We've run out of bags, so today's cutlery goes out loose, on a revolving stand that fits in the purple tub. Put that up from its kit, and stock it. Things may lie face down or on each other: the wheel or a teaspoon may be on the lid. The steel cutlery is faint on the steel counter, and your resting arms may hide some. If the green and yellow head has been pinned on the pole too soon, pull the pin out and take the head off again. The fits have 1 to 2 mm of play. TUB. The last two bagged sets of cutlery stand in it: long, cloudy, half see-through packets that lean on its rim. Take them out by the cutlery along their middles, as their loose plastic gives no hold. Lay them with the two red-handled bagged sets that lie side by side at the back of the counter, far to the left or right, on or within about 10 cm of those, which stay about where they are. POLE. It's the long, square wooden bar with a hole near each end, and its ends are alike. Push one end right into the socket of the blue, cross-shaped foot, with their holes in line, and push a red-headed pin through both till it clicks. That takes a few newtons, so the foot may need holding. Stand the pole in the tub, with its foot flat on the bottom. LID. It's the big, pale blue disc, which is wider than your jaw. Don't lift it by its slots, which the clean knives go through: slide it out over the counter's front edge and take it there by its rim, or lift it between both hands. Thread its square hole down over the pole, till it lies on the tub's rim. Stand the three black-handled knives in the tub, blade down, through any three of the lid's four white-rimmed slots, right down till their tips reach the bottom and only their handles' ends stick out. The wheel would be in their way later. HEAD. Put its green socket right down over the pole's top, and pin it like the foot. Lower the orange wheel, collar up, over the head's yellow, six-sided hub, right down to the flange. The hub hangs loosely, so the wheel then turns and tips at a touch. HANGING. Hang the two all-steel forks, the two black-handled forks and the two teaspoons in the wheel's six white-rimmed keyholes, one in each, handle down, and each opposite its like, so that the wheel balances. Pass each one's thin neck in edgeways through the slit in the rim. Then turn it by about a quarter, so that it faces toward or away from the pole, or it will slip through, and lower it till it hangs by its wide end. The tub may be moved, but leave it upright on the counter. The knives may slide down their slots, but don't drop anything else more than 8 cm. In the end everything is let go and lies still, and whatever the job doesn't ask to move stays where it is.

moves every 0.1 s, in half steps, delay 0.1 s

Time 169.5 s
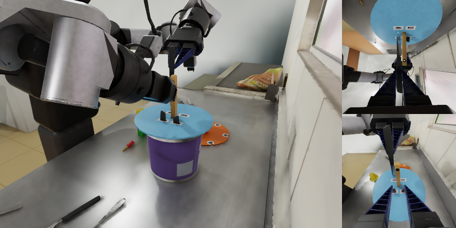C524 R501542376538541583591500458035e410497322 L502526393465558426591501458016e502513501

L498508500
L500508500
L500508502
L500510502
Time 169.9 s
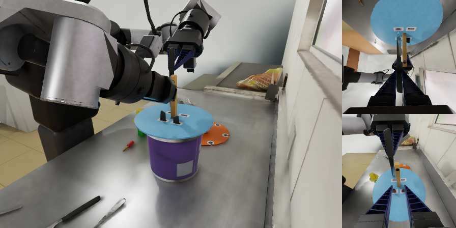C524 R501542376538541583591500458035e410497322 L502528393465558426591501458016e502513501

L500508500
L500508500
L500510500e497496509
L498510500e497496509
